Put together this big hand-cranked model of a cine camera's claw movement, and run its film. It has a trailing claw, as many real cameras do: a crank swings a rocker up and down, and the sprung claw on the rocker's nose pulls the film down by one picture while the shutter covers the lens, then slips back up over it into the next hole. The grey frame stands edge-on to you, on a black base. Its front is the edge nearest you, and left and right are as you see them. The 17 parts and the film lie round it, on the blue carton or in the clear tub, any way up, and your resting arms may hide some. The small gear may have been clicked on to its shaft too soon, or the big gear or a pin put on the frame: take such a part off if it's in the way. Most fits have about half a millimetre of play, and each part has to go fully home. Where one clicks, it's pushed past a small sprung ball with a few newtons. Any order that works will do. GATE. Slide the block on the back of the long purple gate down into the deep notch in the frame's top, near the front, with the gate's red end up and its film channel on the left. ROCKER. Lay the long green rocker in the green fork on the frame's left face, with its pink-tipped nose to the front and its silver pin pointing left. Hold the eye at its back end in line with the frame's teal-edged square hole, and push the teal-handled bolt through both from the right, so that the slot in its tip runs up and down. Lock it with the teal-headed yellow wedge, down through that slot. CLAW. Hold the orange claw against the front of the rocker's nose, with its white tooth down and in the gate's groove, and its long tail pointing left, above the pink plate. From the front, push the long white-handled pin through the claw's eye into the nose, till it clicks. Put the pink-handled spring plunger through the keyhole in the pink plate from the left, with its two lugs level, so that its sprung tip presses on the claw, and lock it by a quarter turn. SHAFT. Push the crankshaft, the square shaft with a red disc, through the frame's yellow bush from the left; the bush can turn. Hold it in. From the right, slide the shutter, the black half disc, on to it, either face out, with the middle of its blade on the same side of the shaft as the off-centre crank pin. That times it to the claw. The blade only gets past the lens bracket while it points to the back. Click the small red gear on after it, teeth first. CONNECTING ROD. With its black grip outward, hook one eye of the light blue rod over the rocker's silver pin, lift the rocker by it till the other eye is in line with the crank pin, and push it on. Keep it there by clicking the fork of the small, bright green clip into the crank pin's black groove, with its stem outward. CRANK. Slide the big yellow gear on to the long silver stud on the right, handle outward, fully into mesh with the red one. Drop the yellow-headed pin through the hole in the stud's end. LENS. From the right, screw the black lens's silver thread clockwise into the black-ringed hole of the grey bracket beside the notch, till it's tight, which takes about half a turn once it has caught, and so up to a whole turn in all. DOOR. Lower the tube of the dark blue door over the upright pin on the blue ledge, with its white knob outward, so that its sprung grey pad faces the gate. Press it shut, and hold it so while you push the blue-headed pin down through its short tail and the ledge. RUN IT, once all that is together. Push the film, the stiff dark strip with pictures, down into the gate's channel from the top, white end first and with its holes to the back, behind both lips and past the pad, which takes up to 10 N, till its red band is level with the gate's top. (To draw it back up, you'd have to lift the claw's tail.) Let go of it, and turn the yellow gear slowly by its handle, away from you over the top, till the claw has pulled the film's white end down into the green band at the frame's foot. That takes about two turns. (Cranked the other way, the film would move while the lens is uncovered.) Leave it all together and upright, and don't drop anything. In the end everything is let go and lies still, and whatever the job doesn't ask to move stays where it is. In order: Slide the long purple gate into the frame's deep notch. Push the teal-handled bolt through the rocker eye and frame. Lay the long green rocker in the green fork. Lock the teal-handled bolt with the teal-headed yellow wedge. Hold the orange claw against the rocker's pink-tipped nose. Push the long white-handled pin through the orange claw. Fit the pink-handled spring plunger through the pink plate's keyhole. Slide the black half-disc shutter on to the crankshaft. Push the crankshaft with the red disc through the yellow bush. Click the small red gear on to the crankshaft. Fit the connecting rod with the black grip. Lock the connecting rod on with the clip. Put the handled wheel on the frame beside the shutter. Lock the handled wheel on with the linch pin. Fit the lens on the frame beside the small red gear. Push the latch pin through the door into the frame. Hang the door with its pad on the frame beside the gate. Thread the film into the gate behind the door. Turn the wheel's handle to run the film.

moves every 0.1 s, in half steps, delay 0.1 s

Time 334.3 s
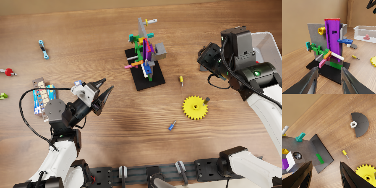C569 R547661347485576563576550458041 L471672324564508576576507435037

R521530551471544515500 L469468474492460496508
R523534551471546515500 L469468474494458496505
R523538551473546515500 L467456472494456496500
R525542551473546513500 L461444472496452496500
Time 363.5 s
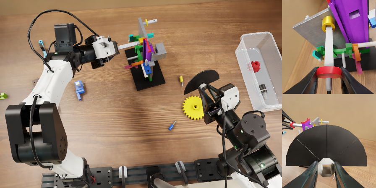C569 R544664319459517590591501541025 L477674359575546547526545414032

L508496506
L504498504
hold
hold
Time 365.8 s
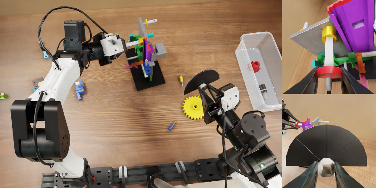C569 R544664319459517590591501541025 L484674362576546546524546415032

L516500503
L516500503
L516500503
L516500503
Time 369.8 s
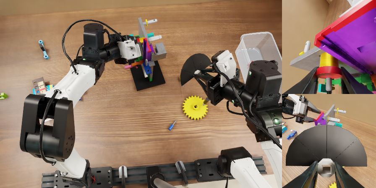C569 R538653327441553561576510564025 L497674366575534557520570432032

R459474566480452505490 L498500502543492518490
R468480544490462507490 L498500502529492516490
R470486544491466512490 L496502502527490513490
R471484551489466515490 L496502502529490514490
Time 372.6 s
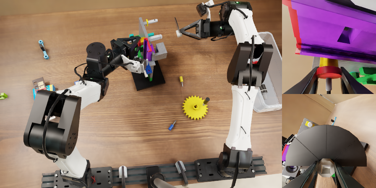C569 R535684384401515502515591538025 L497674366570513570507597476032

R465448474443502513490 L498502502502494502490
R465444474443502513490 L498502502502494502490
R465450472443502513490 L498502502502494502490
R463456472441502511490 L498502502502494502490
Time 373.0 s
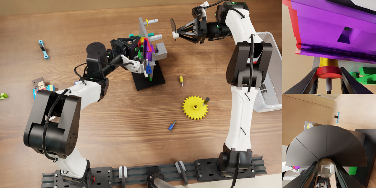C569 R531680381401513499513598512025 L497674366570513570507597476032

R465458472441502511490 L498502502502494502490
R467456472443502511490 L498502502502494502490
R473460477453502512490 L498502502502494502490
R475464479461502510490 L498502502502494502490
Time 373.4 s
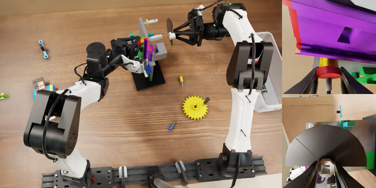C569 R527677378401512498512599489025 L497674366570513570507597476032

R475468481467502510490 L498502502502494502490
R473468479469500510490 L498502502502494502490
R471468476471500511490 L498502502502494502490
R471472476478498509490 L498502502502494502490
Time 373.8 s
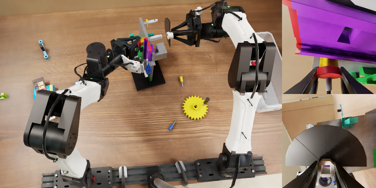C569 R525676378401511498511598482025 L497674366570513570507597476032

R473474477478498509490 L498502502502494502490
R479476477480498509490 L498502502502494502490
R485478477482498507490 L498502502502494502490
R489478477484498507490 L498502502502494502490
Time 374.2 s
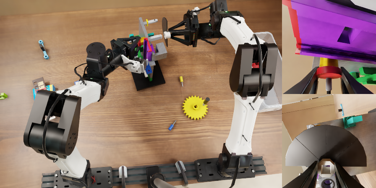C569 R523675378401510499510597477025 L497674366570513570507597476032

R489478481490496507490 L498502502502494502490
R489480481492496508490 L498502502502494502490
R489480481496496508490 L498502502502494502490
R491482484498496506490 L498502502502494502490
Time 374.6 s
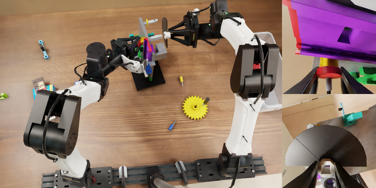C569 R523675376400509499509596473025 L497674366570513570507597476032

R493486490 L498502502502494502490
R498492496 L498502502502494502490
L498502502502494502490
L498502502502494502490
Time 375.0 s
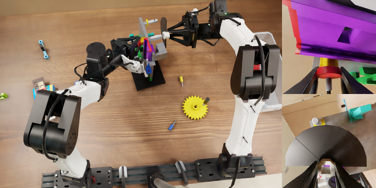C569 R522672375400507497507596472025 L497674366570513570507597476032

L498502502502494502490
L498502502500494502490
L498502502502494502490
L498502502502494502490
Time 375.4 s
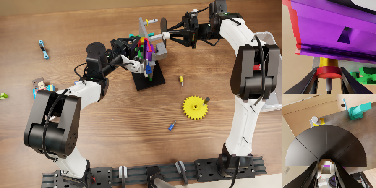C569 R522672375400507497507596473025 L497674366570513570507597476032

L498502502502494502490
R500502504 L498502502502494502490
L498502502502494502490
L498502502502494502490
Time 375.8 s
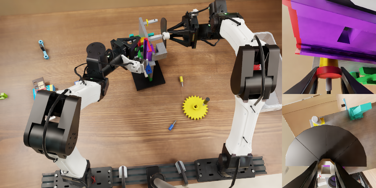C569 R522672375400507497507596473025 L497674366570513570507597476032

L498502502502494502490
L498502502502494502490
L498502502502494502490
L498502502502494502490
L498502502502494502490
L498502502502494502490
L498502502502494502490
L498502502502494502490
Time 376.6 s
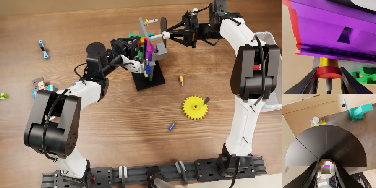C569 R522672375400507497507596473025 L497674366570513570507597476032

R496504500502500500490
R494504500506500500490 L500500502500496500490
R492506496
R493508488492498500490
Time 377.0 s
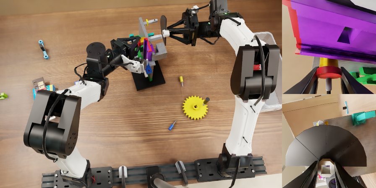C569 R521672377400506498507598481025 L497674366570513570507597476032

R493506482488498499490
R495502484492500500490
R497500488
R497500486
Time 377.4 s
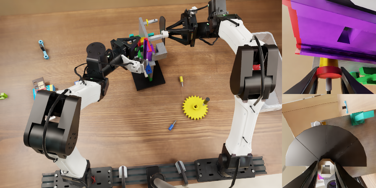C569 R521673377400506497507598479025 L497674366570513570507597476032

R497496484492500500490
R499492490
R498494494
hold
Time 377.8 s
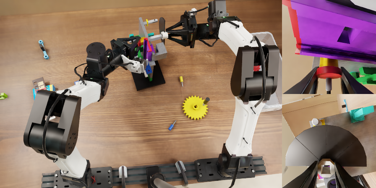C569 R520672375400506497507597475025 L497674366570513570507597476032

hold
hold
hold
hold
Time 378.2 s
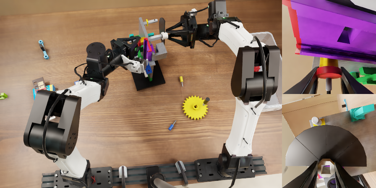C569 R520673375400506497507597475025 L497674366570513570507597476032

hold
R498502498500500500508
hold
R496500498
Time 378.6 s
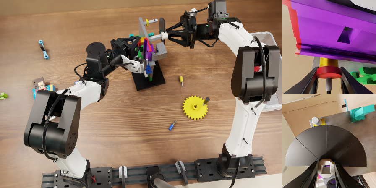C569 R520673375400506497507597476026 L497674366570513570507597476032

R496498498
R496498498
hold
R498502500
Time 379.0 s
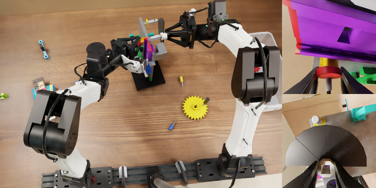C569 R519672375400506497506597477026 L497674366570513570507597476032

R498502500
R496502498
R496500498
R496500500
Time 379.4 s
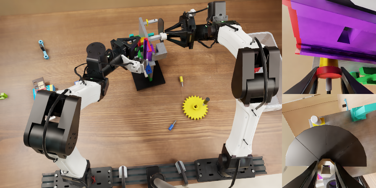C569 R519673374400506497507597476026 L497674366570513570507597476032

R496500500
hold
hold
hold
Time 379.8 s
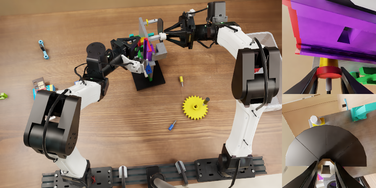C569 R519673374400506497507597475026 L497674366570513570507597476032

hold
R498500498
R496500498
R494500498
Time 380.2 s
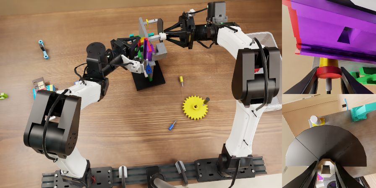C569 R519673374400506497507597476026 L497674366570513570507597476032

R492502498
R494502498
R494502496
R492500496
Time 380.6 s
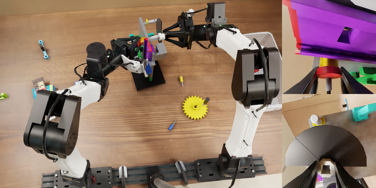C569 R518673374400506497506597477026 L497674366570513570507597476032

R490502495
R486502495494498502500
R484502493494498502500
R480502493494498500500
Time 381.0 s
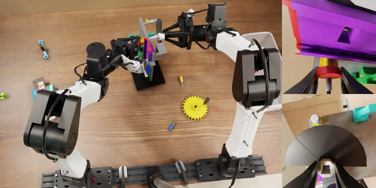C569 R517673374400505498505597478026 L497674366570513570507597476032

R476502491492498500500
R472500491
R470500490494498498500
R467502488494496498500
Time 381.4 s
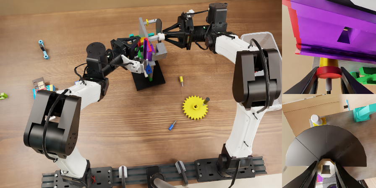C569 R517673374400505499505597476026 L497674366570513570507597476032

R463500488
R474500491
R486502495
R488502495
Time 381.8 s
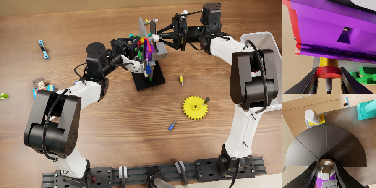C569 R512673373400506497506597477026 L497674366570513570507597476032

R486502495
R486502495
R484502495
R484502495
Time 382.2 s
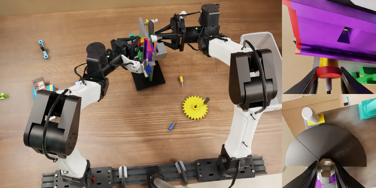C569 R510673372400505497506597477026 L497674366570513570507597476032

R484502495
R484502495
R486502495
R490502495
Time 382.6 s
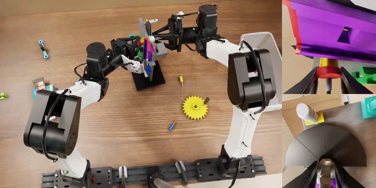C569 R508673371400505497506597476026 L497674366570513570507597476032

R494502498
R494502498
R494502498
R494502498
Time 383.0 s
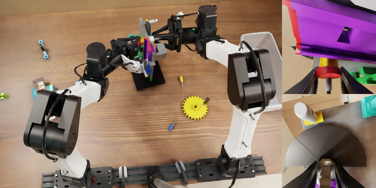C569 R508673371400505497506597476026 L497674366570513570507597476032

R494502498
R494500498
R494502498
R494500498
R494502498
R496500498
R496502498
R496500498
R496500498
R498500500 L500500500500498500490
L500498498500500500490
R500500500500500500514 L500498498
R500500500500500500511 L500498496
R506500504500502500505
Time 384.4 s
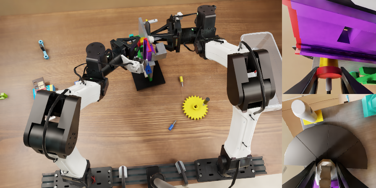C569 R507672371400506497506597476037 L496674366571513570507597476032

R506502502
R506502502
R506502502
R530500506
R554500507
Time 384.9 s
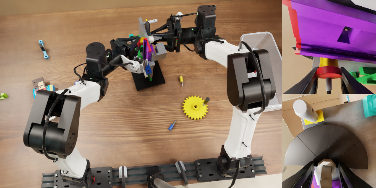C569 R507673371400506497507596474037 L496674366571513570507597475032

R572492508506506500500
R584480504518506501500
R598478501524514499500
R602464503542520496500
